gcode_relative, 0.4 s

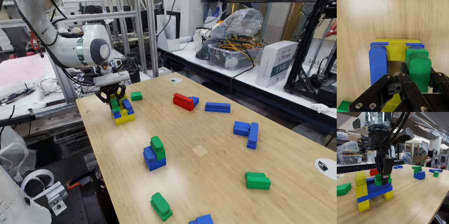R 378 350 92, 0 -1 -100, -99 10 0, 31. Camera 224 -384 508, 44 71 -56, 83 -55 -5

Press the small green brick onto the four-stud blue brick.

G91 G1 X0.6 Y0.2 Z-13.2 A0.0 B0.0 C0.0 S0.2
